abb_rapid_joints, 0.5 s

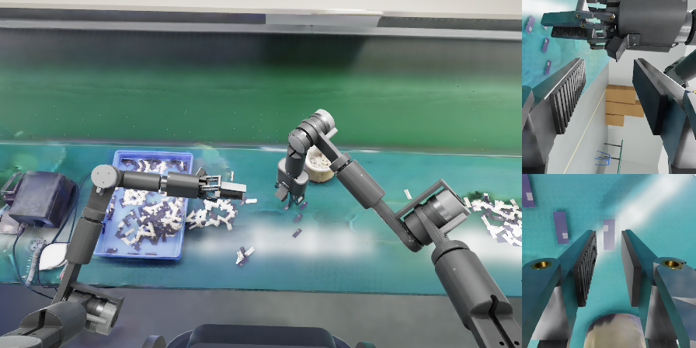R joints -30 94 41 -59 41 104 -93, 516 -73 54, 0 1 -100, 67 75 1, 20. L joints -108 -84 106 -95 -85 78 -25, 484 65 173, -1 -98 -18, 1 -18 98, 40. Camera 20 2 1193, 45 1 -89, 3 -100 1
T_ROB_R: MoveAbsJ [-30.4,93.8,40.7,-59.2,41.1,104.0,-93.3], vmax, fine, tool0;
T_ROB_R: g_MoveTo 20.0;
T_ROB_L: MoveAbsJ [-108.0,-84.4,106.4,-95.1,-84.6,77.6,-24.5], vmax, fine, tool0;
T_ROB_L: g_MoveTo 39.6;

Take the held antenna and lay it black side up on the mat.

T_ROB_R: MoveAbsJ [-30.1,93.6,40.6,-59.3,41.4,104.1,-93.2], vmax, fine, tool0;
T_ROB_R: g_MoveTo 21.4;
T_ROB_L: MoveAbsJ [-108.1,-84.3,106.3,-95.4,-84.7,77.7,-24.7], vmax, fine, tool0;
T_ROB_L: g_MoveTo 41.4;
